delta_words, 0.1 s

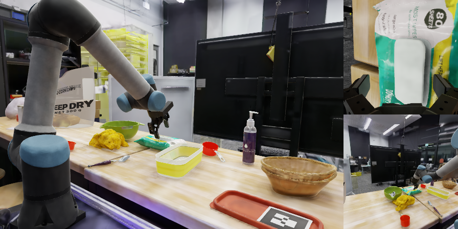R -43 233 1120, 26 88 40, -47 47 -74, 85. Camera 308, 0 13 99, 100 -2 0

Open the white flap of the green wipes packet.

R right 4 away 6 tipaway 0 open 1
